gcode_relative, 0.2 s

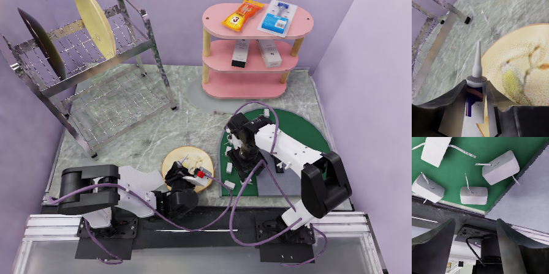R 180 -178 87, -4 -1 -100, 45 -89 -1, 56. L 206 73 86, 98 -11 -16, -19 -74 -65, 26. Camera -175 -9 962, 50 -1 -87, 2 -100 3

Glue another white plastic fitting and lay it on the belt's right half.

T1 G91 G1 X0.8 Y-0.2 Z-1.1 A-0.2 B0.1 C-0.4 S56.2
T2 G91 G1 X0.0 Y0.0 Z0.0 A0.0 B0.0 C0.0 S0.0
